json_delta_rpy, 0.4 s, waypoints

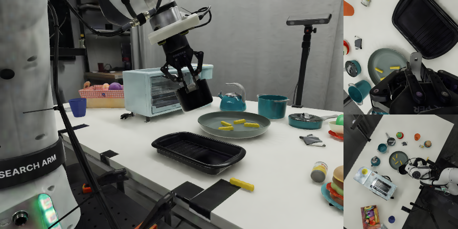R 464 67 175, 21 -28 -94, -68 65 -34, 25. Camera -63 -396 279, 67 70 -26, 72 -70 -4

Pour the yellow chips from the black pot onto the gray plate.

{"arm": {"position": {"x": -98.6, "y": 85.4, "z": -46.5}, "rotation": {"roll": 20.8, "pitch": 3.8, "yaw": -6.4}, "grip": 0.00}}
